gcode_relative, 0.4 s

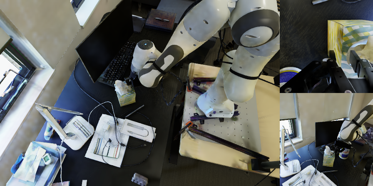R 482 9 148, 16 10 -98, 85 50 19, 31. Camera 340 475 1015, 10 -44 -89, -98 -22 0

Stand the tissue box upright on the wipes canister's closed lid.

G91 G1 X1.6 Y1.4 Z-9.5 A0.0 B0.0 C0.0 S31.2
